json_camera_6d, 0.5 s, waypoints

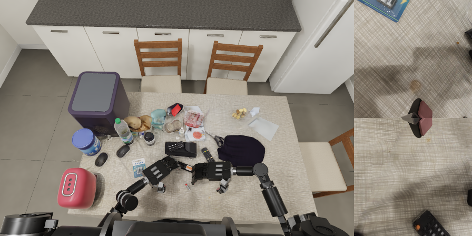R 228 423 1254, -52 86 -1, -41 -24 88, 113, tips -36 85 166, 54 205 223, 49 232 198, 59 249 164. L -79 403 1285, 79 55 28, -6 51 -86, 115, tips -32 -93 163, 49 -213 208, 51 -237 180, 46 -258 151. Camera 1371, 0 -47 -88
{"right": {"position": [0.228, 0.423, 1.254], "rotation": [-0.749, -0.460, -0.477, -0.413, -0.239, 0.879], "gripper": 0.113, "thumb": [-0.036, 0.085, 0.166], "index": [0.054, 0.205, 0.223], "middle": [0.049, 0.232, 0.198], "ring": [0.059, 0.249, 0.164]}, "left": {"position": [-0.079, 0.403, 1.285], "rotation": [0.614, -0.660, -0.433, -0.056, 0.510, -0.858], "gripper": 0.115, "thumb": [-0.032, -0.093, 0.163], "index": [0.049, -0.213, 0.208], "middle": [0.051, -0.237, 0.180], "ring": [0.046, -0.258, 0.151]}}

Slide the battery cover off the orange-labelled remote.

{"right": {"position": [0.228, 0.423, 1.254], "rotation": [-0.749, -0.461, -0.476, -0.413, -0.237, 0.879], "gripper": 0.113, "thumb": [-0.035, 0.086, 0.166], "index": [0.054, 0.205, 0.223], "middle": [0.049, 0.232, 0.198], "ring": [0.058, 0.250, 0.164]}, "left": {"position": [-0.084, 0.401, 1.286], "rotation": [0.614, -0.660, -0.433, -0.056, 0.511, -0.858], "gripper": 0.114, "thumb": [-0.031, -0.093, 0.163], "index": [0.050, -0.213, 0.208], "middle": [0.051, -0.237, 0.180], "ring": [0.046, -0.258, 0.151]}}
